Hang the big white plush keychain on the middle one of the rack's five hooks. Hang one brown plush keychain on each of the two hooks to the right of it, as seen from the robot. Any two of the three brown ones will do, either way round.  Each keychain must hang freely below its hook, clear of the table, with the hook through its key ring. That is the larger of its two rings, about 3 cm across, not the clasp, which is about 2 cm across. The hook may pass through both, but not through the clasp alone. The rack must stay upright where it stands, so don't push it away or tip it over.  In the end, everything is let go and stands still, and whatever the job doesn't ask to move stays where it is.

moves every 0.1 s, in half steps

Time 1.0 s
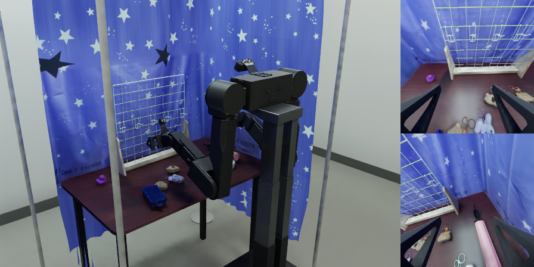C520 R530665752440535572580529552099e603680662 L440667679440535572577501564099e505678583

L507514519493500495460
R502504498 L514526537484500487460
R502504498 L522534557480502478465
L527526566480502476485
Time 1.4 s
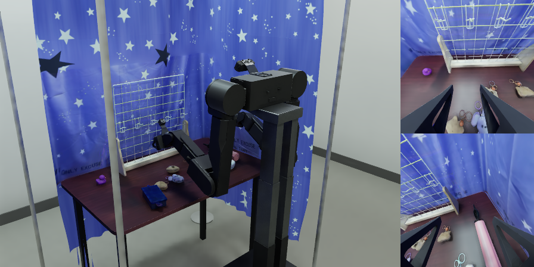C520 R530665752440535572580529552099e603680662 L442673684444551565577502564051e504679589

L525528563478500476500
L526532561476502475500
L526532561476502475500
L524530561476502475500
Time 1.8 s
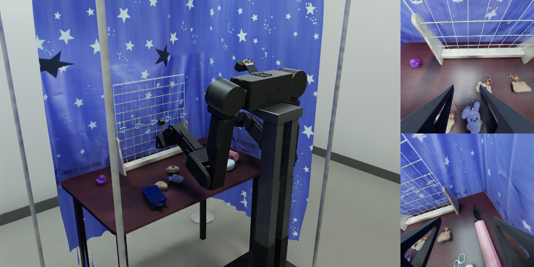C520 R530665752440535572580529552099e603680662 L445680693454571553576501565050e500678604

L528534562474502475500e465482571
L526536560474502475500e461478568
L524538557472504477500
L521540553472500477500
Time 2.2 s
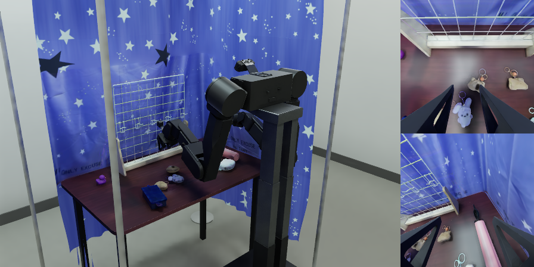C520 R530665752440535572580529552099e603680662 L448687702466587537576501565050e494674617

L529542556474502475500
L531544554474504473500e470466568
L524548547472502475500e462462562
L517550540469504478500
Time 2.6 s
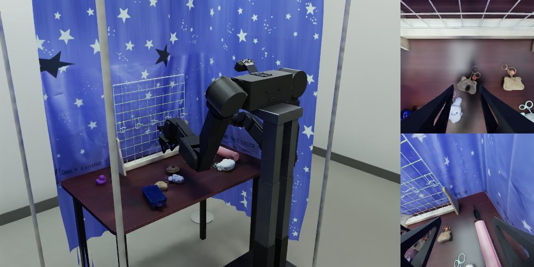C520 R530665752440535572580529552099e603680662 L451695711481596521576501565050e489668629

L512534523480502484500
L522532522485502483500
L523532520485500483500
L518532524483500483500e473466538
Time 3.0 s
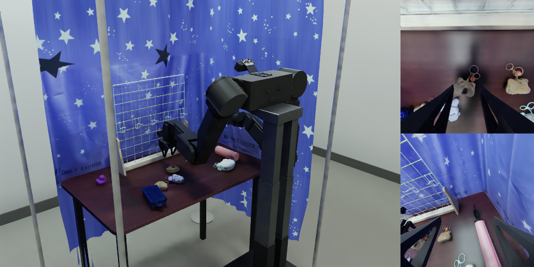C520 R530665752440535572580529552099e603680662 L453702714492599509575500566050e485663636

L515518519488500488500e471470525
L503516509488504498500
L498518502492500497500
L500518500493500495500
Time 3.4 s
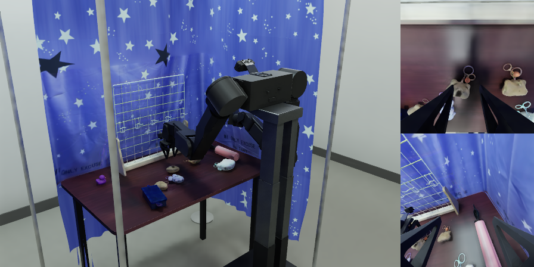C520 R530665752440535572580529552099e603680662 L455706716497600503576500565050e482659640

L503512507495500495500
L503510509495500495500e479478515
L506510511495500495500e477476514
L493508503493502503500
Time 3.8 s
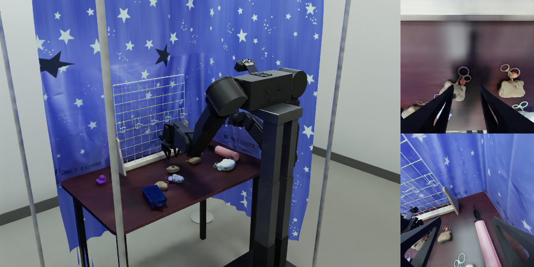C520 R530665752440535572580529552099e603680662 L457708718500600501576499565050e480656643

L489504494
L491502494
L491500496
L493500495
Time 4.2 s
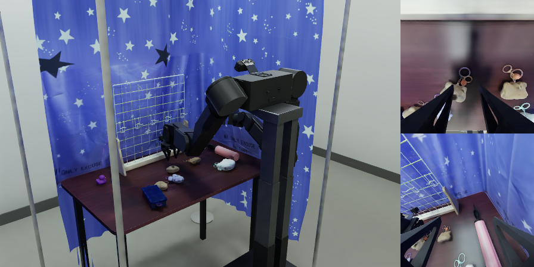C520 R530665752440535572580529552099e603680662 L457709718500600500576500565050e480656643

L492498497
L492496499
L494496499
hold
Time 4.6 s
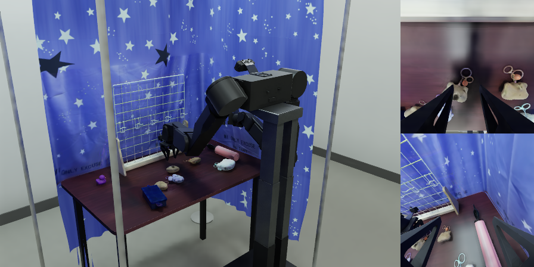C520 R530665752440535572580529552099e603680662 L456708718500600500576500565050e479656643

hold
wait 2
L495520503502504502500
L491536506506506503500
L494532497
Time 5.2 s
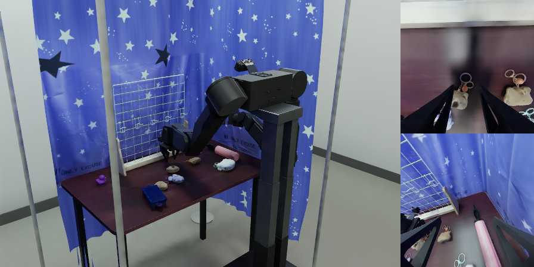C520 R530665752440535572580529552099e603680662 L455712719498600503577500563050e479655643

L497528493500502502500
L496528499
L503530494500502500500e491498496
L505528493500502500500e489496496
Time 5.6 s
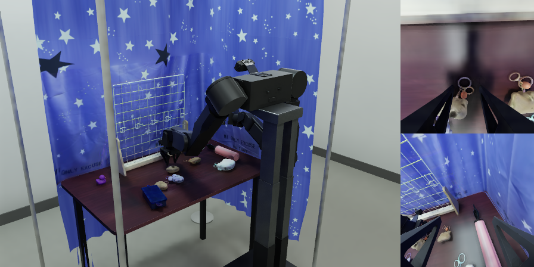C520 R530665752440535572580529552099e603680662 L455716719498600506578498562050e478655643

L493520493499504506500
L497520493
L501518496
L504516499
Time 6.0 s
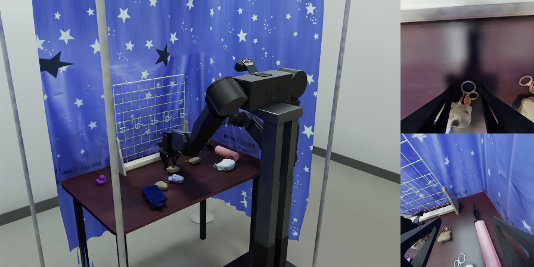C520 R530665752440535572580529552099e603680662 L454720718496600505579500562050e477655642

L504514503
L507508505
L508506503
L512506502
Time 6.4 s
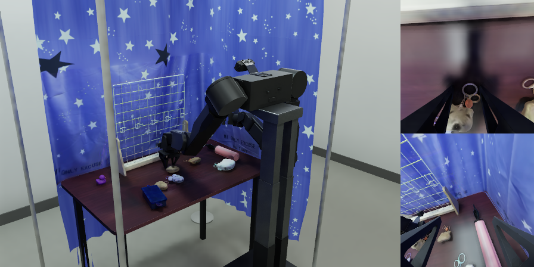C520 R530665752440535572580529552099e603680662 L453720718495600505579500561050e477654643

L512506502
L512506502
L512506502
L508506499
L508506499
L508506499
L508506499
L508506501
L508506501
L508506499
L510504502
L508504501
L508502503
L508502503
L508500503
L506500503
L506500503
L506500503
L505500505
L505498505
L506500503
L506500503
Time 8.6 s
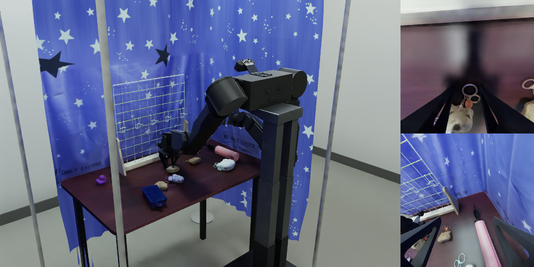C520 R530665752440535572580529552099e603680662 L453720719495600505579501561050e477654643

L505498505
L508500501502502500495
L513504498500502500495
L511506496500500500495
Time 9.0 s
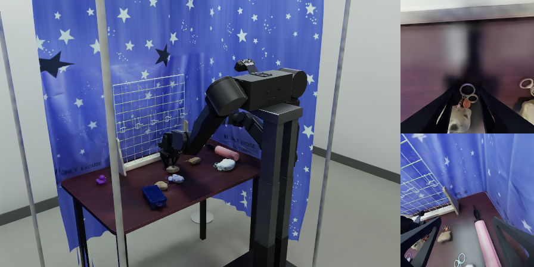C520 R530665752440535572580529552099e603680662 L454720719496600506579500561045e477654644

L510508492500500500495
L512508492500502500495
L510510492
L506508491498500500495
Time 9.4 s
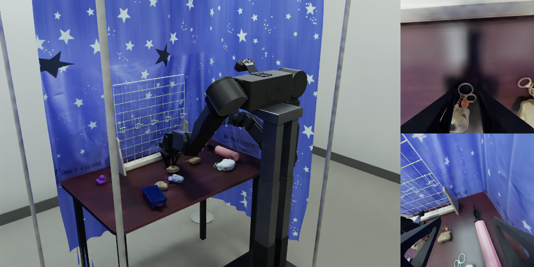C520 R530665752440535572580529552099e603680662 L454721719495600507579500561039e478655643

L506508491498500500495e493500493
L503506492500502500495e493500493
L500500500500500500495
L500500500500500500495
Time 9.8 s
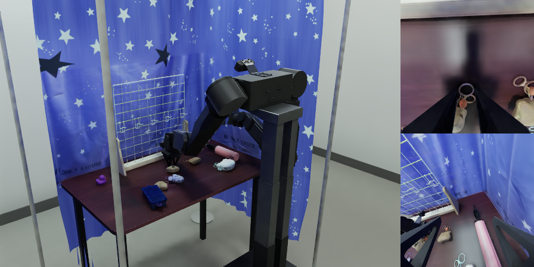C520 R530665752440535572580529552099e603680662 L456720720497600507578498562032e478655643

L496498499500500500495
L498502498500500500495
L498502498500500500495
L499500496498502502505
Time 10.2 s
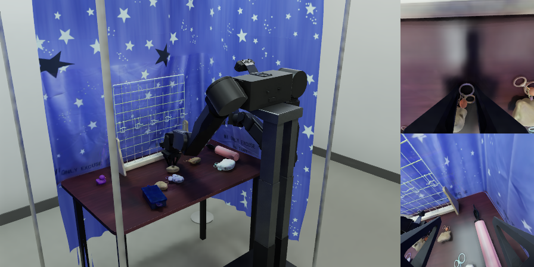C520 R530665752440535572580529552099e603680662 L456720720497600507578498562030e478654643

L499500496495504503505
L499500494495504503500
L502502490
L502502490
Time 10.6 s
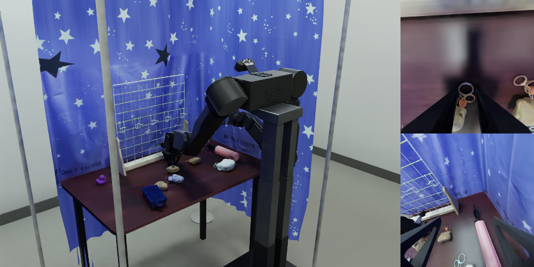C520 R530665752440535572580529552099e603680662 L457721720497600506579499561034e478654644

L499504494
L497506493500502502495
L497504493500502502495e491498494
L497504493500500502495e491498494
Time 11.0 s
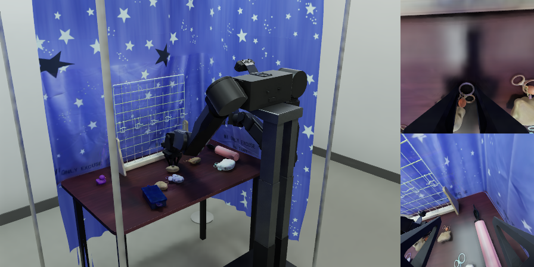C520 R530665752440535572580529552099e603680662 L458720720497600507579498561031e478654644

L492504490497502504495
L488506486497500504495
L490502488498500502495
L492480488500500502508
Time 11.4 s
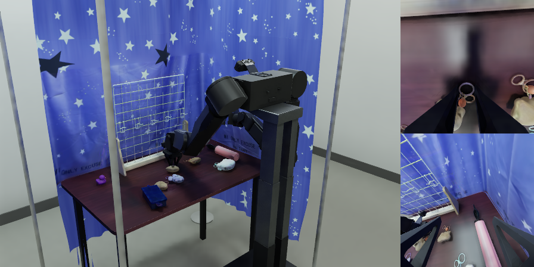C520 R530665752440535572580529552099e603680662 L458720720497600506579499561030e478655643

L490458488
L486424489514504511500
L475404483525506521500e464524427
L476398477532506524500e462524416
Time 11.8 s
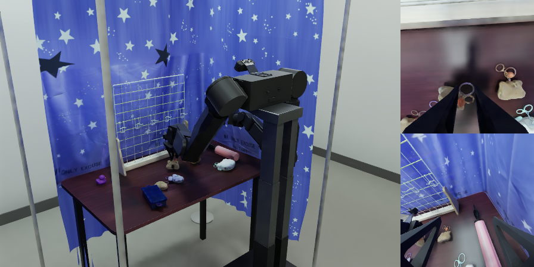C520 R530665752440535572580529552099e603680662 L459707719492598516580497559030e477659636

L485396481534510526500
L506396501536510525500
L521400510537512523500
L527410521535510522500
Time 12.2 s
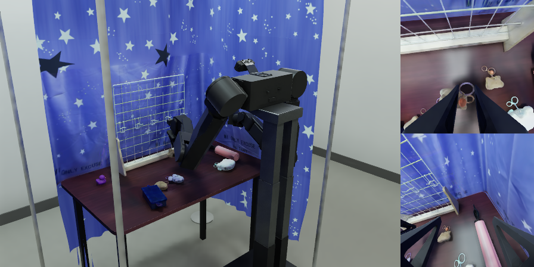C520 R530665752440535572580529552099e603680662 L462687722480590540584495554030e475662628

L528416523533508522500
L539426531531510522500
L550430539533510522500e511502508
L565434548533512518500
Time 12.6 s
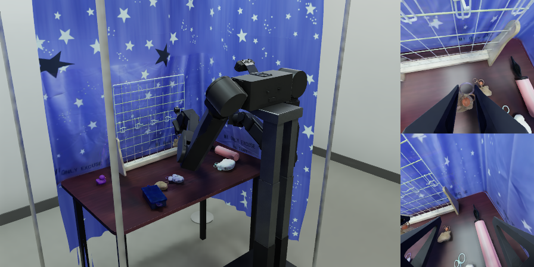C520 R530665752440535572580529552099e603680662 L467673729469574560587497549030e477663628

L568436551531514520500
L564438552533512518500
L562442552531512518500
L558446553529510517500
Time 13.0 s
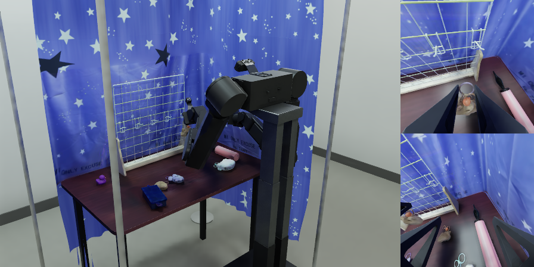C520 R530665752440535572580529552099e603680662 L478660741465552578591498542030e483663634

L555446557531510518500
L536466551520506514500
L514488537507504507500e489478528
L497490530505502507500e475474524
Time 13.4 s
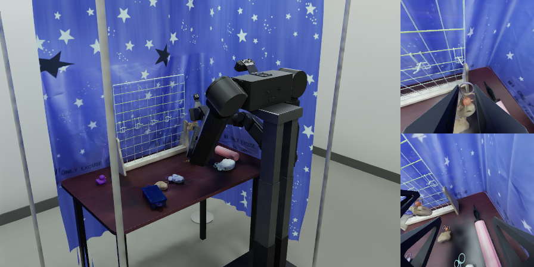C520 R530665752440535572580529552099e603680662 L486655750466539585593498538030e486662639

L491482525504502509500
L490492512501500506500
L488502508
L490500510
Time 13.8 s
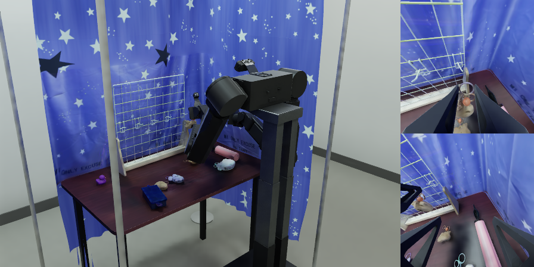C520 R530665752440535572580529552099e603680662 L484654753465538586592500538030e484659642

L488496512e476480510
L488496512e474478512
L484494511501500506500
L479502504
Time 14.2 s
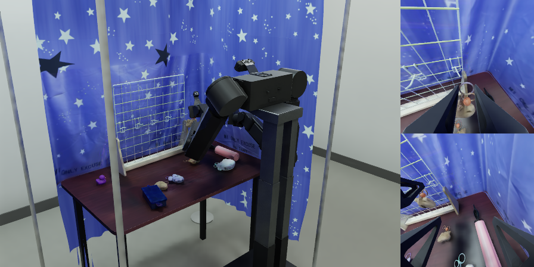C520 R530665752440535572580529552099e603680662 L484653756466537587593499537030e483656644

L482506499
L486498498
L487496496
L487496496
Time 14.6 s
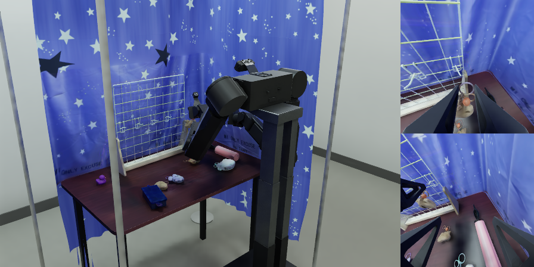C520 R530665752440535572580529552099e603680662 L484654757465537586593499537030e482656644

L489496496
L489498496
L492502497
hold
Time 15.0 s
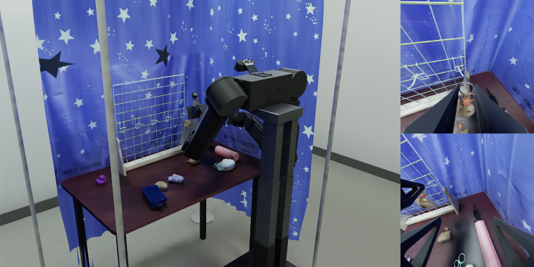C520 R530665752440535572580529552099e603680662 L482654756465537586592500538030e481656644

Le490494500
Le492494501
hold
hold
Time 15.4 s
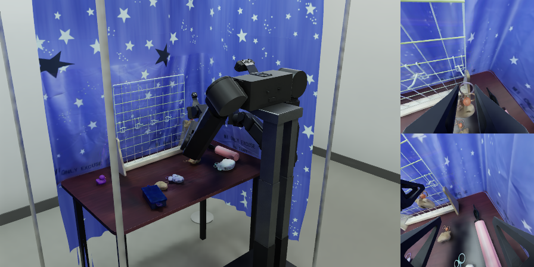C520 R530665752440535572580529552099e603680662 L482654756465537586592500538030e480655644

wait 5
L492500513
L483500525
L472506532
L470514529
